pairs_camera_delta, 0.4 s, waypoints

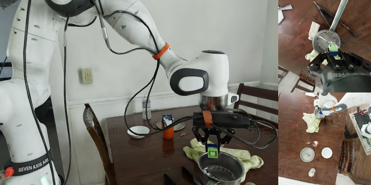R 264 203 614, 13 94 31, -94 2 34, 32. Camera 493, -5 -97 -22

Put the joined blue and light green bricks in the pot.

position x=+25 y=+5 z=-9 rotation rx=+2.0 ry=-1.9 rz=-0.6 grip=-32
